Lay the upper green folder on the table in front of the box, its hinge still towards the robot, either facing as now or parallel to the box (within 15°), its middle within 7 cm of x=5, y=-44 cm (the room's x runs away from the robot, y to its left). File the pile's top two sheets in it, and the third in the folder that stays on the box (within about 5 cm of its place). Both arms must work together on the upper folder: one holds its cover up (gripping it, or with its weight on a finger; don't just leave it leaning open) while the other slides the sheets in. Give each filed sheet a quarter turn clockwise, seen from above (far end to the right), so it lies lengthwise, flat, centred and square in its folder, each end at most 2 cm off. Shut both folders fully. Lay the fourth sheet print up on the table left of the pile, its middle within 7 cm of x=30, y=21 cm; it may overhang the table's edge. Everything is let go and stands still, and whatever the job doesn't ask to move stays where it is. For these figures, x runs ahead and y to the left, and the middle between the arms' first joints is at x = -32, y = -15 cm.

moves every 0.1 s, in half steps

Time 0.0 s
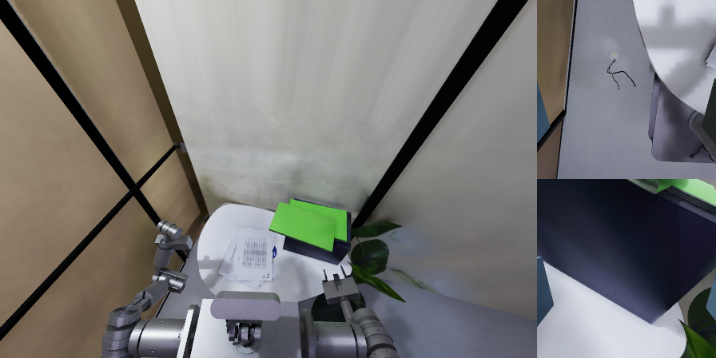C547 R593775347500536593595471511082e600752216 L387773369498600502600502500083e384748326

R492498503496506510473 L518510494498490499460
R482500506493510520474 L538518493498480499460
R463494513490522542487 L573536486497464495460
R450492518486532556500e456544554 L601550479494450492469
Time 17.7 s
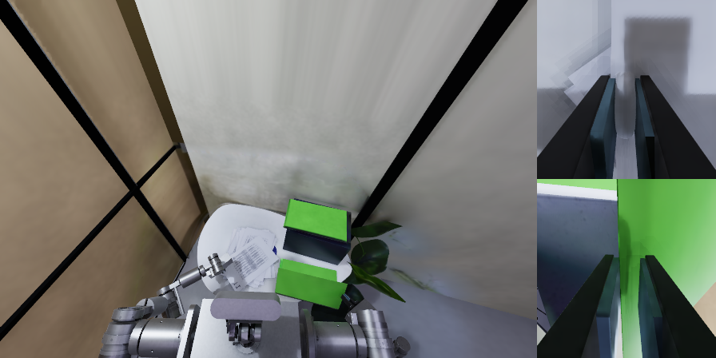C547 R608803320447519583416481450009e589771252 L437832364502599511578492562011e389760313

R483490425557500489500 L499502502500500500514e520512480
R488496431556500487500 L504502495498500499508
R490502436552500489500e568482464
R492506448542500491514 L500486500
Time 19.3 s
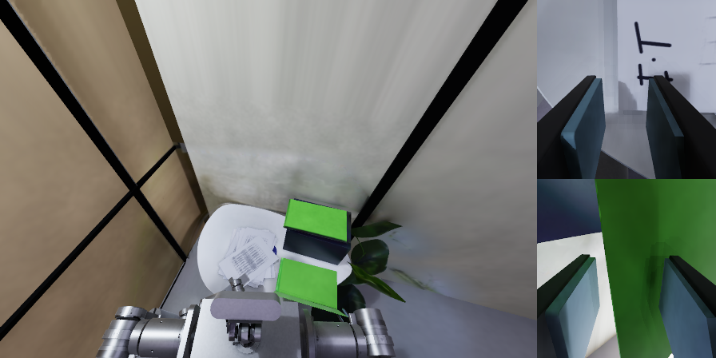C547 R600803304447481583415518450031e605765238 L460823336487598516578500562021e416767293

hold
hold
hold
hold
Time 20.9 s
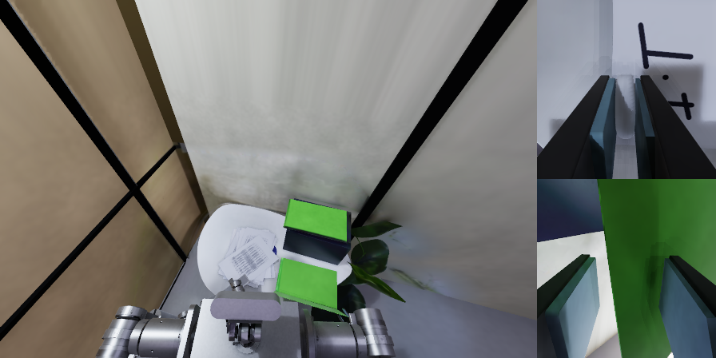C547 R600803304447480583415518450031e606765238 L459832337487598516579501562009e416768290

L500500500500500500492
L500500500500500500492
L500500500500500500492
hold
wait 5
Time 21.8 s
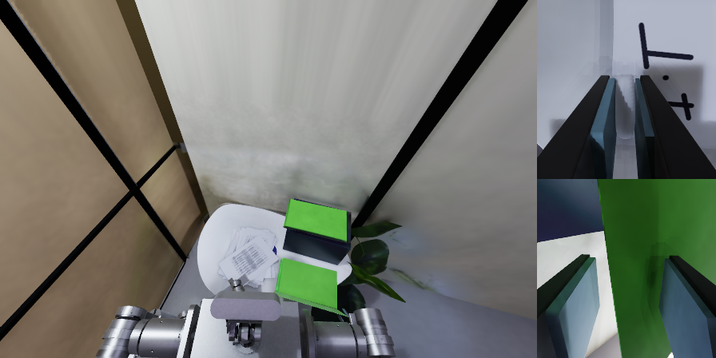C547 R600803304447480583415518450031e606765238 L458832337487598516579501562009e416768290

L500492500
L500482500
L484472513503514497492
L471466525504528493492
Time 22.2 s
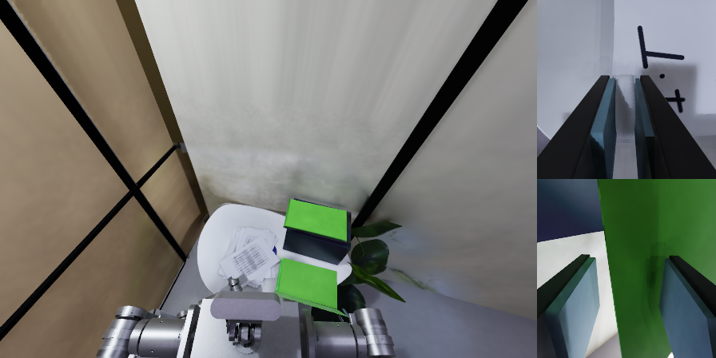C547 R600803304447480583415518450031e606765238 L457827339490598518583498556009e412768291

L452480540505542491492e428512504
L440492551506552487492e410512504
L439498558505552485493
L444498562505552485493
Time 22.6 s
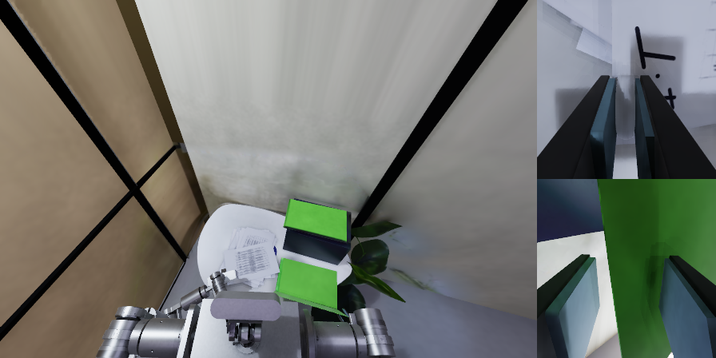C547 R600803304447480583415518450031e606765238 L446825349509597521597487520009e394769294

L451496572503552487492
L456498575503552487493e426470552
L503498558502546483492e466476542
L548498533498536477493
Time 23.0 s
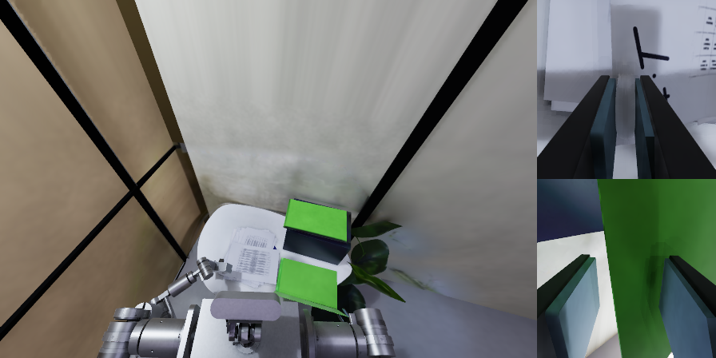C547 R600803304447480583415518450031e606765238 L444825362528595515595474483009e382764304

L587498501497520479493
L603500478497504485493
L618500465496502483493
L616500463494502482492
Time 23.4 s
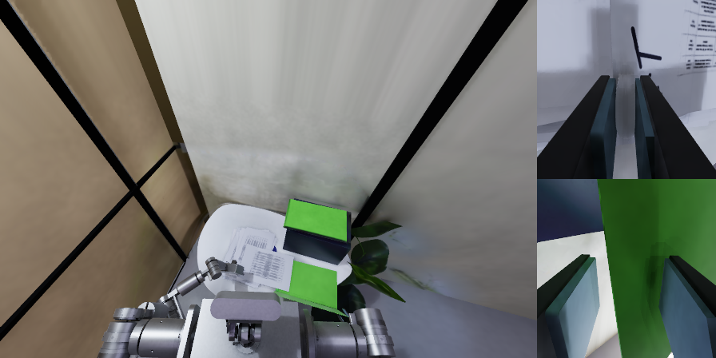C547 R600803304447480583415518450031e606765238 L466825358542590511590461479009e392765305

L615500465494500482493
L612500465496500483493e572508475
L611502464497502482493e569504475
L612504462496502480493
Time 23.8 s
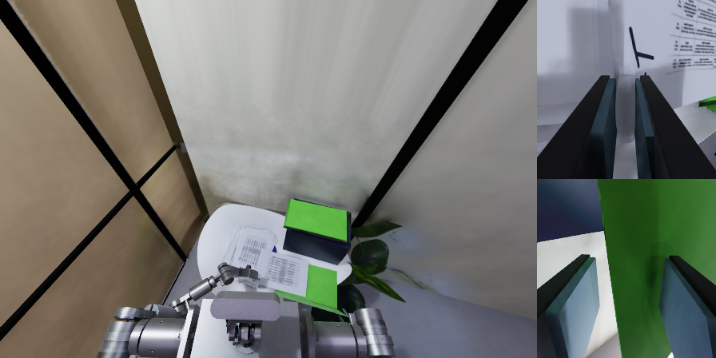C547 R600803304447480583415518450031e606765238 L490825351554584509583449480009e406766300

L607508465493500481493
L607510465494500479492
L602512464494500479493
L601512463494502479493
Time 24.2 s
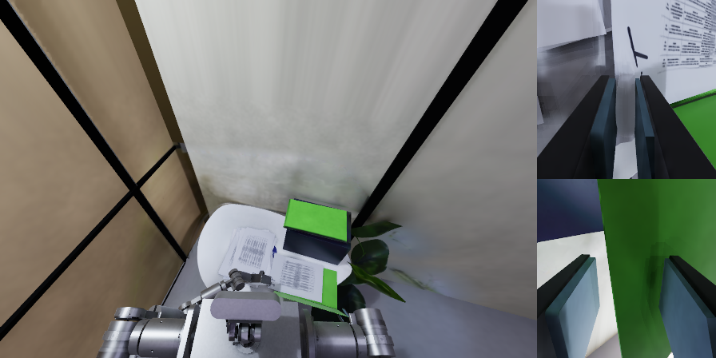C547 R600803304447480583415518450031e606765238 L512828344566575506574436482009e417765298

L586514471496502483493e542482510
L571516476496500489493e537480516
L543512484498500493493
L528506490
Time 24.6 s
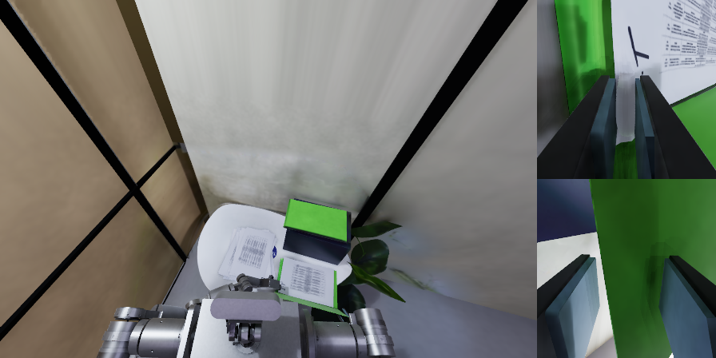C547 R600803304447480583415518450031e606765238 L525831339572569504569430483009e424761300

L511504496
hold
hold
hold
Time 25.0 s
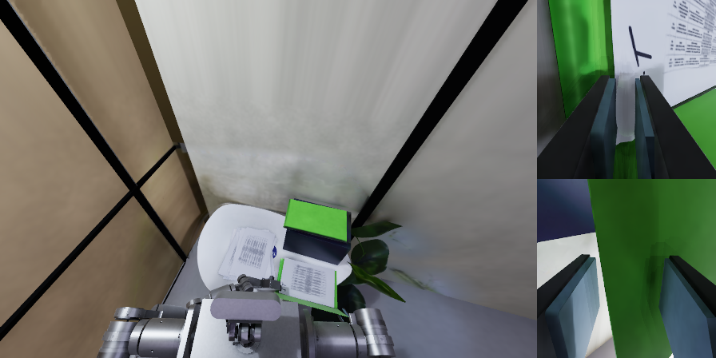C547 R600803304447480583415518450031e606765238 L526831339572570504569430483009e425761300

L501500498500500500515
L500500500500500500515
L500500500500500500508
hold
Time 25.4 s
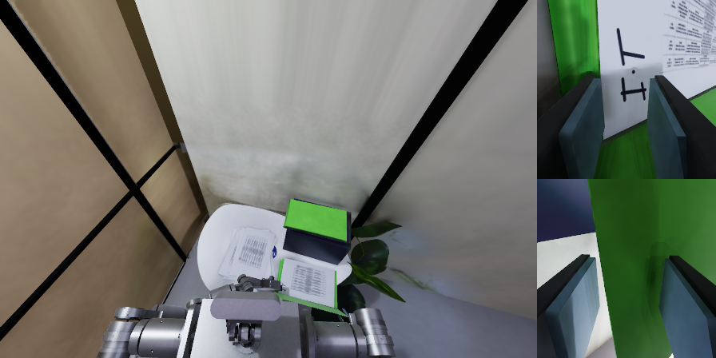C547 R600803304447480583415518450031e606765238 L526831339572570504569430483022e425761300

hold
hold
hold
hold
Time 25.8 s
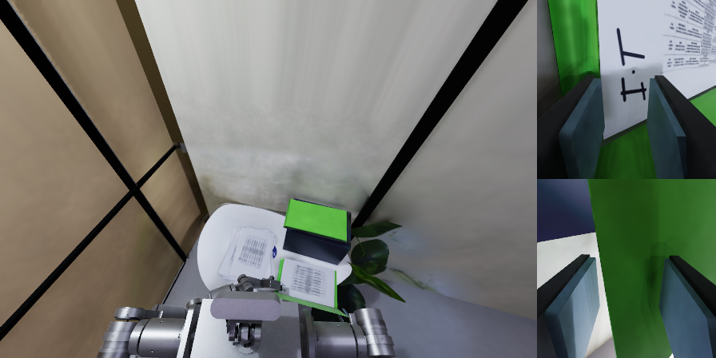C547 R600803304447480583415518450031e606765238 L526831339572570504569430483022e424761300

L492488501
L484476500
L462458504496490502500
L444444507492478503500
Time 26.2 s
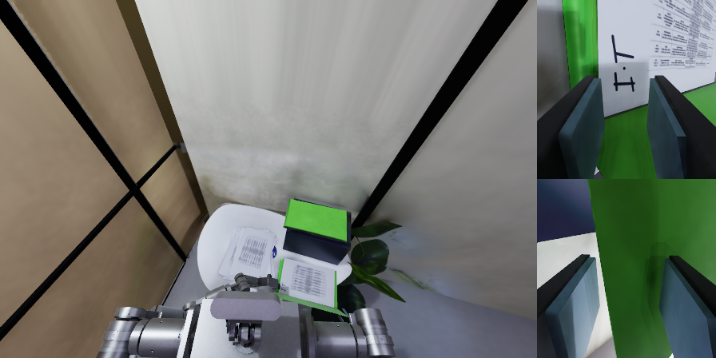C547 R600803304447480583415518450031e606765238 L521824339571570506570430489022e420764296

L434456515485458508495
L431470522477440512495
L440482520474436512500e513508445
L450490515474436512500e523500461
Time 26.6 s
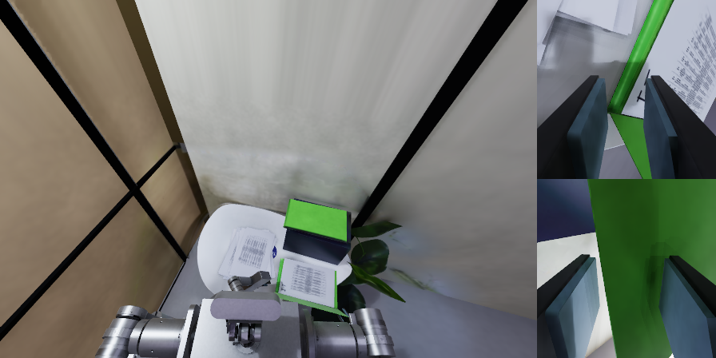C547 R600803304447481583415518450031e606765238 L506818344557579521572439532019e420768284

L458498512477436514500
L467500508475436513500
L467502508475438513500e509492532
L463502513477438514500e502490552
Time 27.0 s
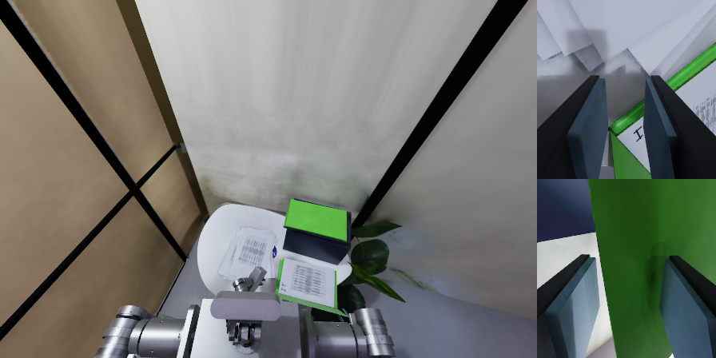C547 R600803304447481583415518450031e606765238 L498819346536589528551456574018e425766285

L464506514478440513500
L467510514478440513500
L481518510487464509500
L493524508497490503500
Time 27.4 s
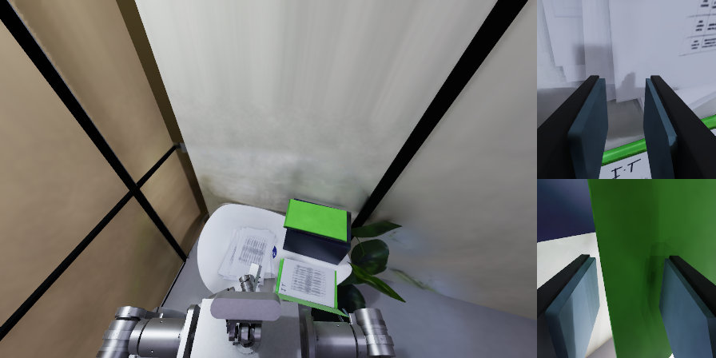C547 R600803304447481583415518450031e606765238 L493822348519594526526469591018e426763295

L497518500
L498506499
hold
hold
L500510503
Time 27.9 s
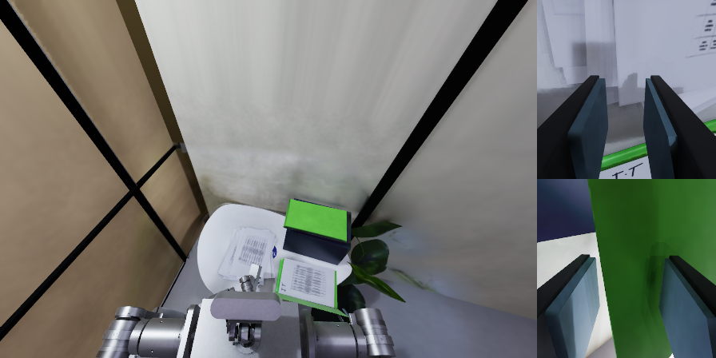C547 R600803304447481583415518450031e606765238 L493823348519595526525469592018e426763295

L502522507
L502530510
L504534511
L502526507
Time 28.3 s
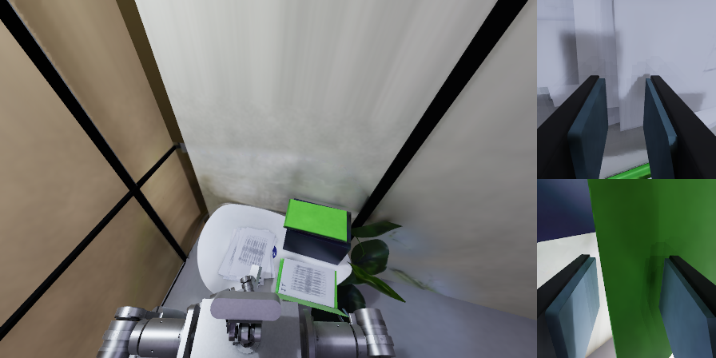C547 R600803304447481583415518450031e606765238 L493830350519595526525469592018e426762296

L502516504
L502508501
hold
L500500500500500500482
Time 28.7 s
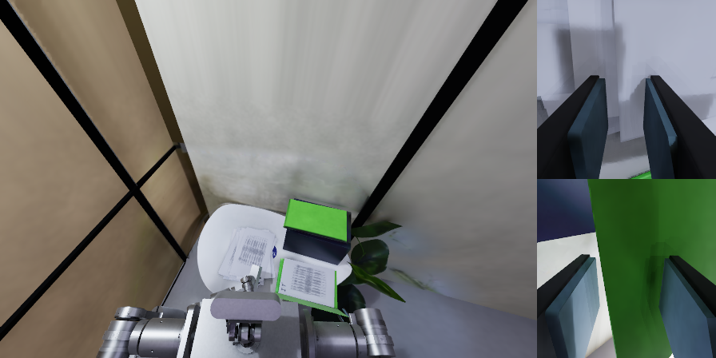C547 R600803304447481583415518450031e606765238 L493832350519595526525470592014e426762297

L500500500500500500482
L500500500500500500493
L500500500500500500493
L500500500500500500493
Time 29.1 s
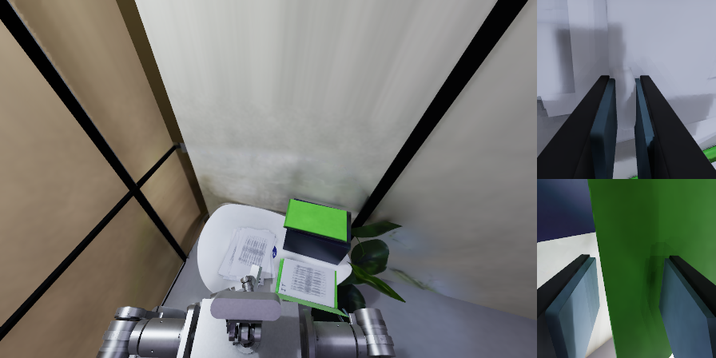C547 R600803304447481583415518450031e606765238 L493832350519595526525470592009e426762297

L500500500
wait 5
L500492500
L502482501
L476472495500512500493
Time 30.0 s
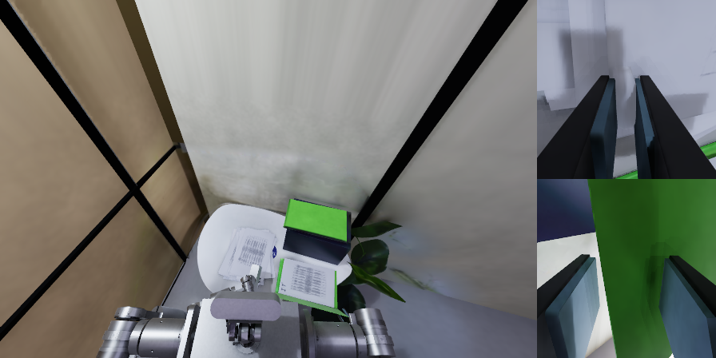C547 R600803304447481583415518450031e606765238 L492829350519595526527470591009e424763297

L451466489499526502493
L419482483499542502493
L401494480499554502493
L391502485499556504493e398518499
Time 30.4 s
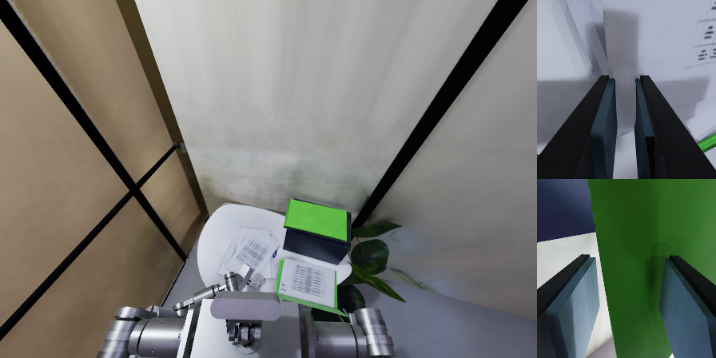C547 R600803304447481583415518450031e606765238 L476825346526595517557471577009e406767299

L399500495499556502493e412508498
L408500502499554502493
L411502511500556503493
L425500522500556503493
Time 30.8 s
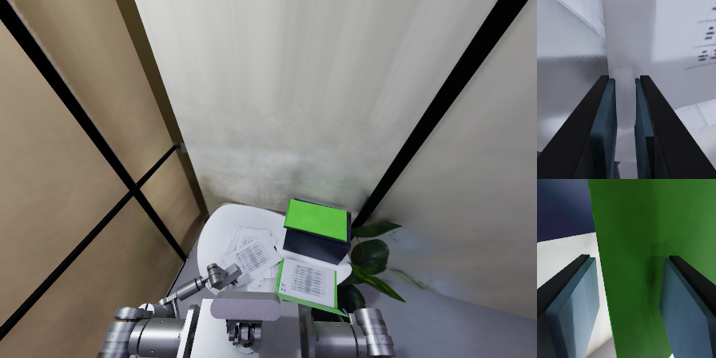C547 R600803304447481583415518450031e606765238 L457825346529596503584473546009e389765304

L434500530499556504493e465474544
L448498539499556504493e486472546
L462498541499554502493
L478498547502554501493
